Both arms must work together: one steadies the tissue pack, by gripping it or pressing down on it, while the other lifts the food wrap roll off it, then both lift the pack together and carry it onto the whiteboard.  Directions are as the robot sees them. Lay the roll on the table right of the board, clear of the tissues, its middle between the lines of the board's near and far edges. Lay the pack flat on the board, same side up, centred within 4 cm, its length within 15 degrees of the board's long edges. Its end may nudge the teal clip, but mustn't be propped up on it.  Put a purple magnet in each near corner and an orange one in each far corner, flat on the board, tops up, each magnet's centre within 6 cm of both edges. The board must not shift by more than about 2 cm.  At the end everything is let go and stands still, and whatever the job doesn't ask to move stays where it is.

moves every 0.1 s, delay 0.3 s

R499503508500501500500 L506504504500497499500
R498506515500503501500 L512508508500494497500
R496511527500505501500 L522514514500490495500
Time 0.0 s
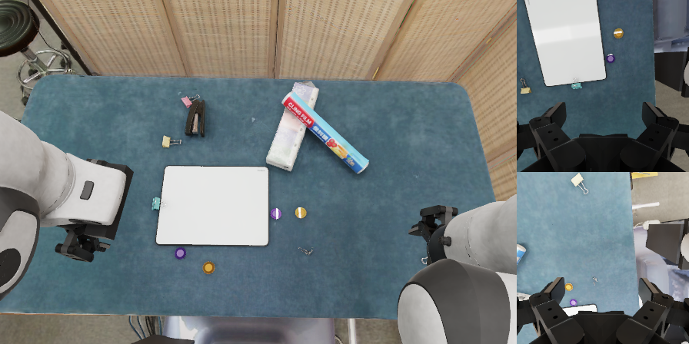C569 R563633261499600501484501401085e546549144 L437632278502600501487501401085e421549160

R495512534500505502500 L526516517499487495500
R495509529500504501500 L522513514500490496500
R495509527500505501500 L521512515500490496500
R495510529500506501500 L523513515501488494500
R495511530500505502500 L523515515500489495500
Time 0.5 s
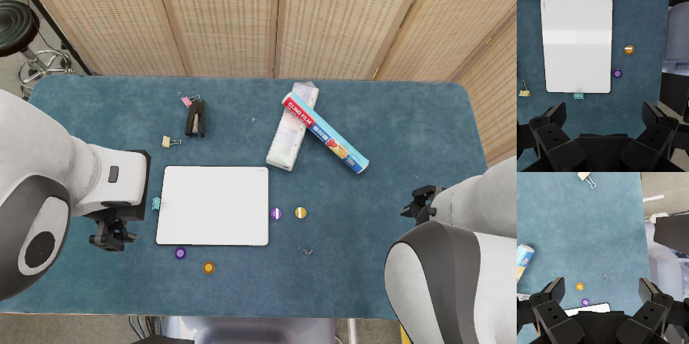C569 R562638272497600501477501403085e547545155 L446638283508600501502501400085e423546167

R496512532500505502500 L524515515501489495500
R495510532501505502500 L524513516501488495500
R495510529500505501500 L523513515502489495500
R495512530500505501500 L524516515501489496500
R495511532501505501500 L524515517502487495500
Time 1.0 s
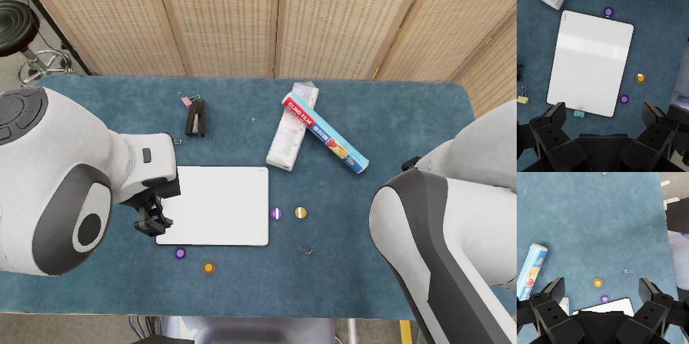C569 R560643286494600502468501405085e549541172 L457644291516599505523501403085e425543177

R495510530501505501500 L523514515502489495500
R495512530500505502500 L523514516502489495500
R495512532500506502500 L524515516502488495500
R495511530500505501500 L524514515503489496500
R495511531500505501500 L524515515503489496500
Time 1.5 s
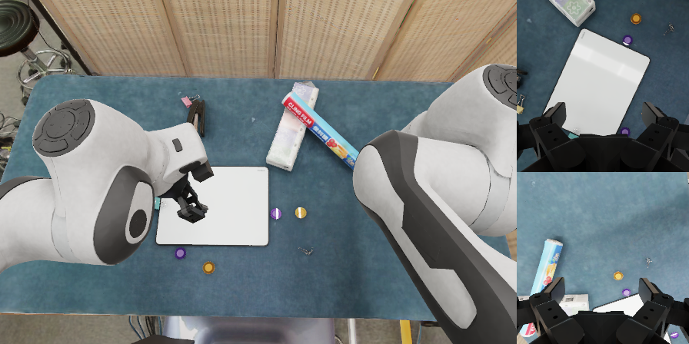C569 R558649301493600504459501409085e551541189 L469652298523597511544500410085e428541187

R495511532501505501500 L523514516503488496500
R496510530501505501500 L523514515503489496500
R495512530500505502500 L524516516503489496500
R495511531501505502500 L524514517504487496500
R496510531501505501500 L522514516504489497500
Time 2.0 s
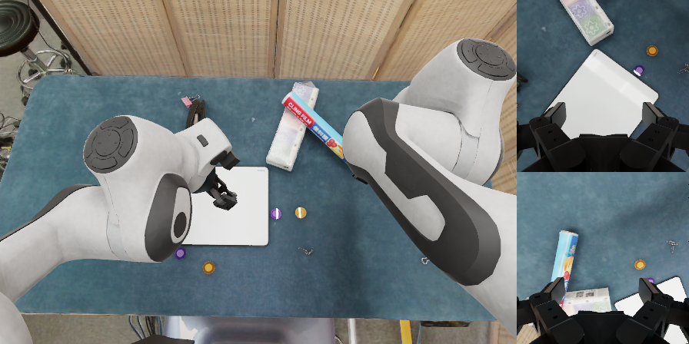C569 R556655317491599506450500413085e553545204 L481659306527594521562500421085e432541199

R495513531500505501500 L523515515504489497500
R494512532500505501500 L523515517504487497500
R496511531501505501500 L523514516504489497500
R496514529501505501500 L521514514503490498500
R497508516 L511508511502493499500
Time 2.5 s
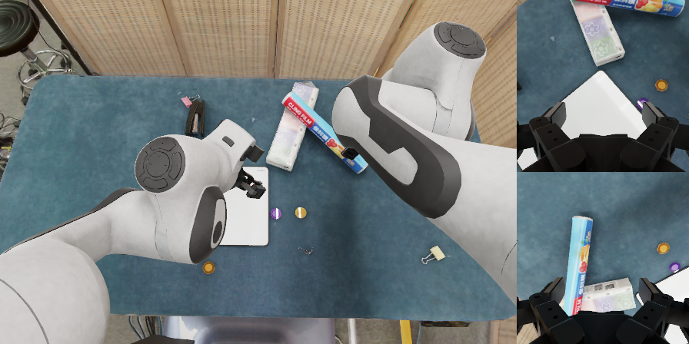C569 R554660330489599507443500418085e554550217 L491666312527591532576500435085e437543211

R496510520500503501500 L513509511503493499500
R498506512 L512509509503494498500
R498509516500502500500 L514511510503493498500
R497515515500503500500 L515515515503492499500
R496521520501503501500 L520521520504491499500
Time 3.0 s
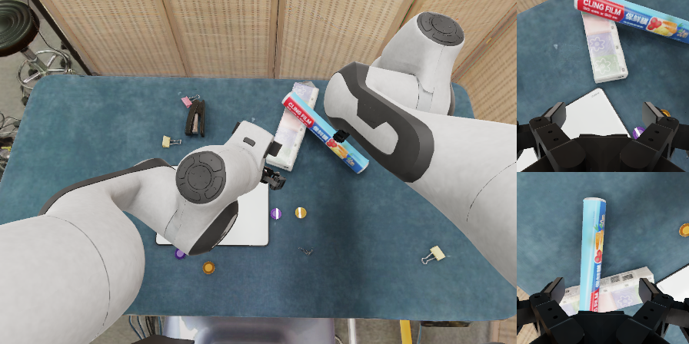C569 R552665342488599510437500422085e555556227 L500671319525588541586500448085e442547222

R496527520501502501500 L522526521504491499500
R498517513 L511517515503495499500
R497514508 L506514513502497500500
R496515505500501500500 L504515514
R497521505 L508521515501498500500
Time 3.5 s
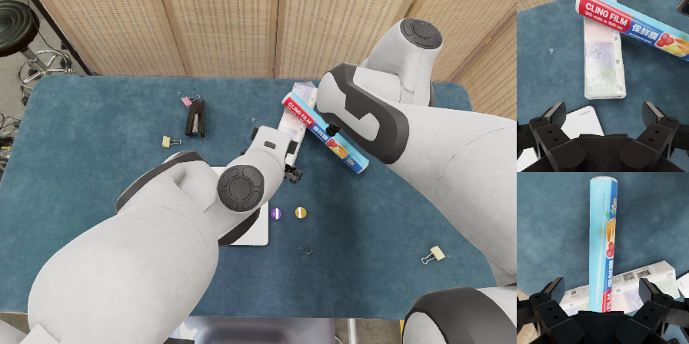C569 R551675351487599511434500425085e555564236 L510681325521585548592499461085e460555228

R498518506 L509519512
R498511505 L505511509501498499500
R499505503 L502505506
R499507502 L503507505
R500506502 L502508504
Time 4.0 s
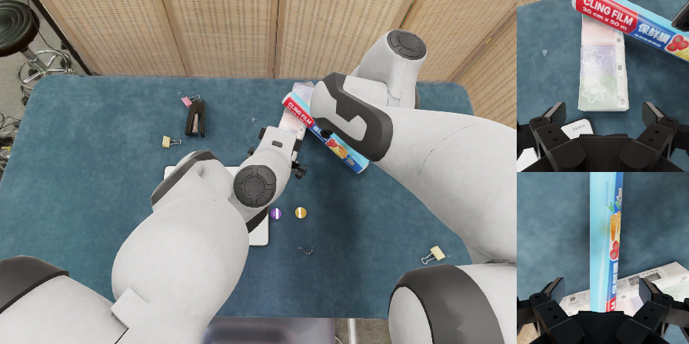C569 R550683354487599511433500426085e554569241 L513690332519584551594500465085e469563233

R499507502 L502508506
R499506502 L502507505
R499506502 L502506505
R499506502 L502506504
R500505502 L501505504
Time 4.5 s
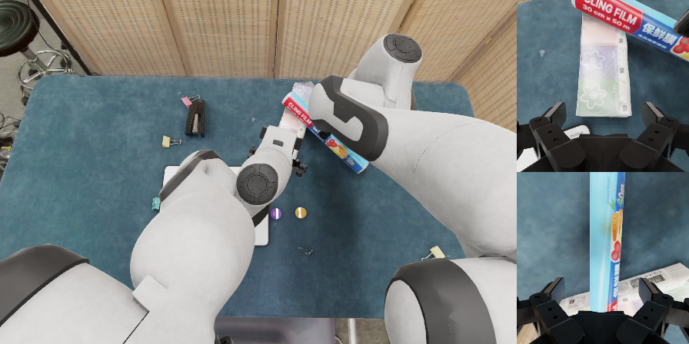C569 R549686354487599511433500426085e554570242 L514693334519584552594500466085e471566236

R500503501 L501503502
hold
hold
hold
R498504500500502500495 L501505504
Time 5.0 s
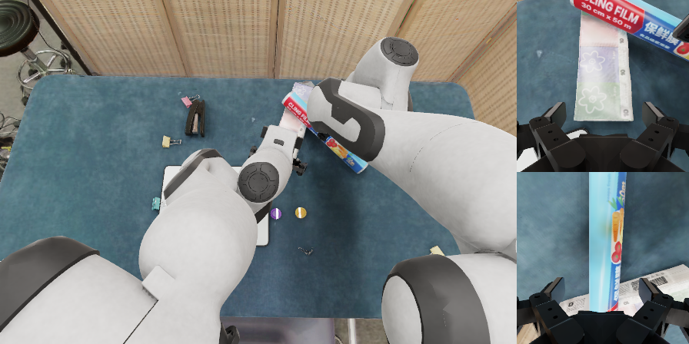C569 R549688355487599511433500426085e554572243 L515695336519584552594500466085e471568238

R496508499500502500495 L502509507
R496513500500501500491 L503512509
R498515501500501500495 L503512509
R500509501 L502507505
R499507502500500500494 L502506504
R498506502500500500494 L502506504
R498509502500500500494 L502508505
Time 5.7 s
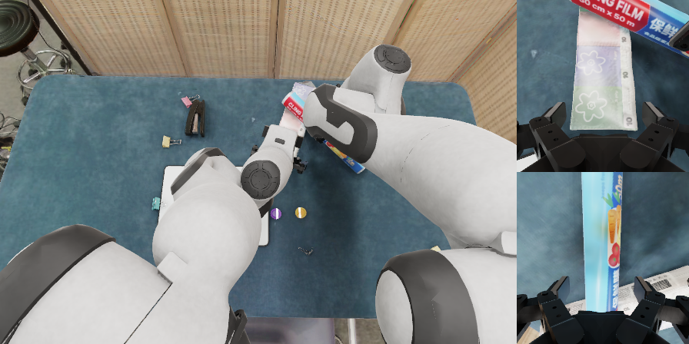C569 R548693354488599511431500427074e554574245 L515699339519584552594500466085e473572241

R499508501 L501506504
R499505501500500500495 L501504503
R499505501500500500495 L502504503
R499507501 L502506505
R499507502 L501506505
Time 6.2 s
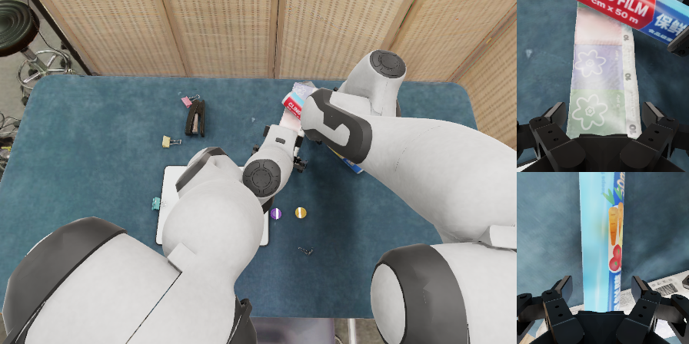C569 R547696355488599511431500427068e553576246 L516702340519584552594500466085e474575243

R500504502500500500460 L501503503500500500460
R500501501500500500460 L500501501500500500460
R500500500500500500460 L500500500500500500460
R500500499500500500460 L500500500500500500460
R500500499500500500460 L500501499500500500460
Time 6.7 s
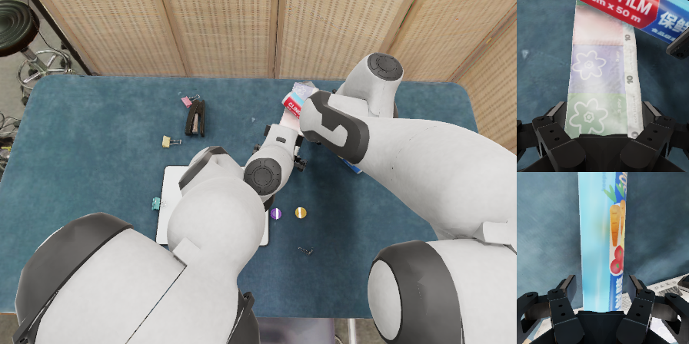C569 R547698355488599511431500427060e553577247 L517704342519584552594500466081e474577244

R500500499500500500460 L500501499500500500460
R500500499500500500460 L500501499500500500460
R500500499 L500501499500500500460
R500500500
hold
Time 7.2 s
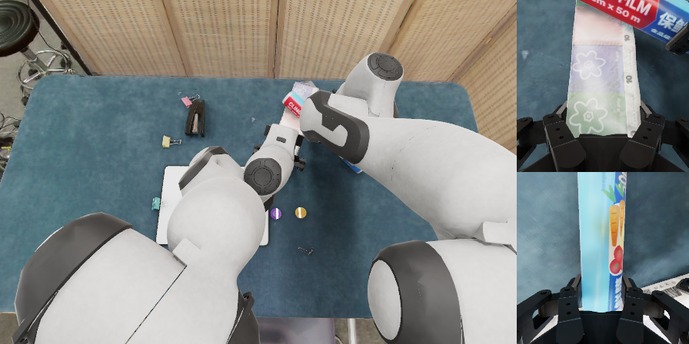C569 R547698355488599511431500427041e553577247 L517704342519583552594499466067e474577244

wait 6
R500494500497500497490
R500489500495500494490
R500480500492500491490
R501476500491500490490
R503473500494501493490
R502472501498501497490
R502484499
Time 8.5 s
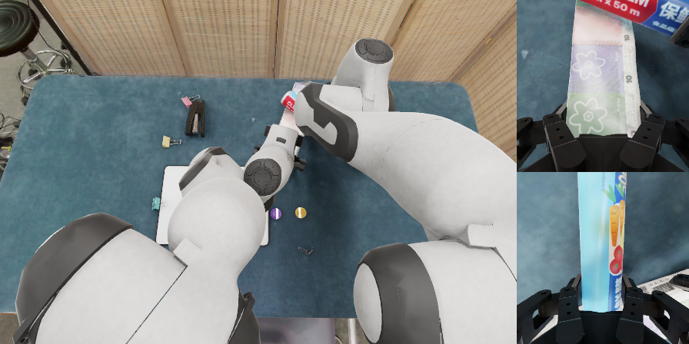C569 R547693355496600503432500427041e550577247 L517704342519583552594499466067e474577244

R502495498
R501503500
R501502500
R501498501
hold
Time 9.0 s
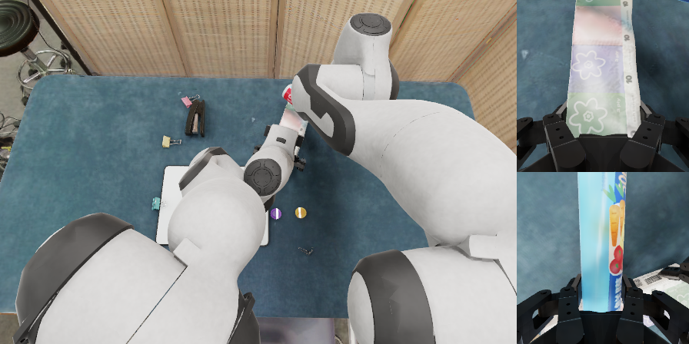C569 R547685355500600499431499427041e548575245 L517704342519583552594499466067e474577244

hold
hold
hold
hold
R507502493500497500490
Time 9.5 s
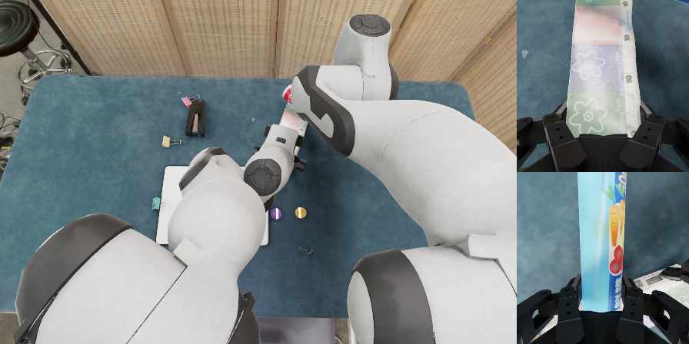C569 R547685355500600500431500427041e548574245 L517704342519583552594499466067e474577244

R514503486500494500490
R522504477501491501490
R524504474501490501490
R522504476500491500490
R521505477500491500490
R521505477501490500490
R523505475501490501490
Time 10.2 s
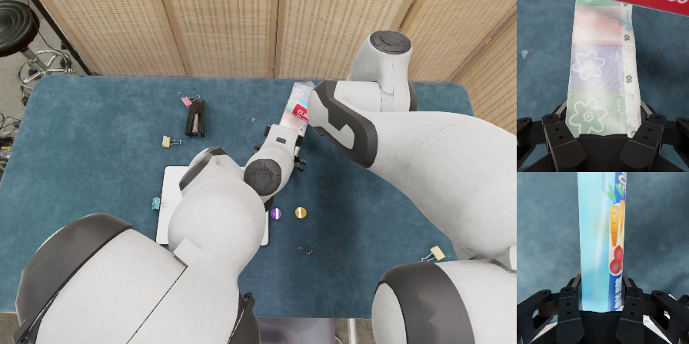C569 R555687347500600500440500420041e551570241 L517704342519583552594499466069e474577244

R524505475501490500490
R523505476500490500490
R522505476500491500490
R522506476501490501490
R523508476501489501490
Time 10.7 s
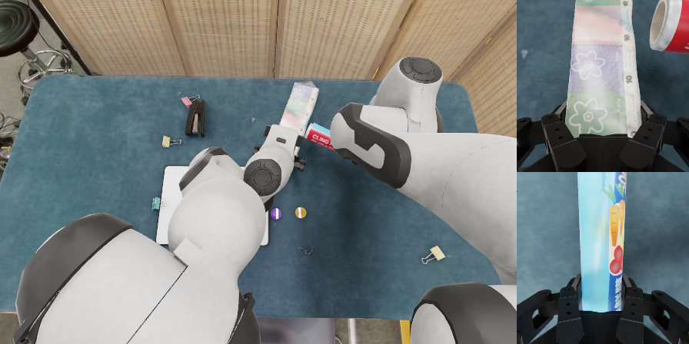C569 R568690334500600499457499410041e557563235 L517704342519583552594499466069e474577244

R520509478501491500490
R515512483501492500490
R510513488501493500490
R509514490500494500490
R509511493500495500490
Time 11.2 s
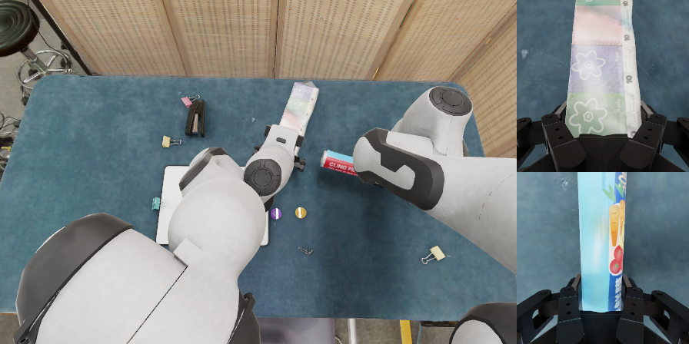C569 R579693323500600499472499404041e561560231 L517704342519583552594499466069e474577244

R506508495500497500490
R502507497501498500490
R501508499
R500509500500498500490
R501508500
